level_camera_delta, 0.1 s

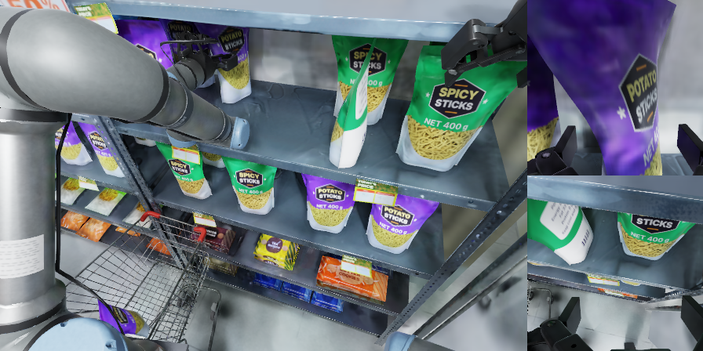R 295 235 376, 6 88 48, 99 0 -13, 88. L -152 394 867, 33 14 93, 94 0 -33, 87. Camera 559, -5 74 67, 100 6 0

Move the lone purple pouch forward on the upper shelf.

L516500523500500500500
